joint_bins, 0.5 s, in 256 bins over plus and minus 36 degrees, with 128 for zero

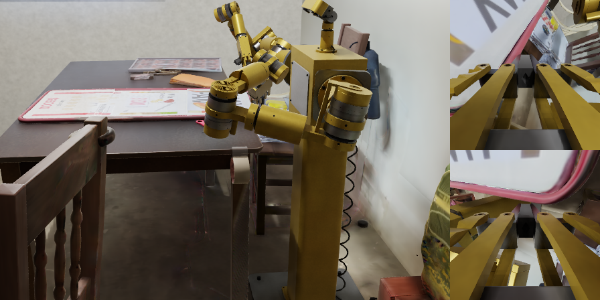R joints 38 -9 14 -112 143 123 58, 127 -465 22, -14 51 -85, 0 -86 -51, 0. L joints -12 94 -8 -108 -74 48 -86, 139 -172 29, -15 -78 -60, -74 -31 59, 0. Camera 467 1715 542, -10 -93 -34, -99 10 0

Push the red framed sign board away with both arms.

121 136 122 141 115 125 114 0 129 122 128 138 114 125 149 0
